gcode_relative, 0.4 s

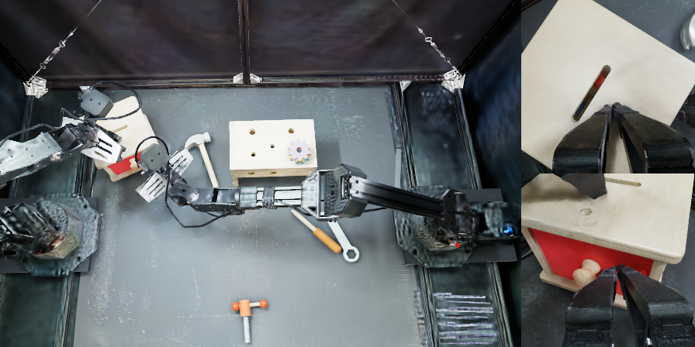R 179 254 73, 64 69 -34, 73 -68 -1, 0. L 210 312 121, 48 -28 -83, -50 -87 0, 0. Camera -203 -20 1025, 33 -1 -94, -2 -100 1

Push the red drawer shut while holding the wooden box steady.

T1 G91 G1 X-0.5 Y-0.2 Z1.5
T2 G91 G1 X-0.1 Y-0.3 Z0.4
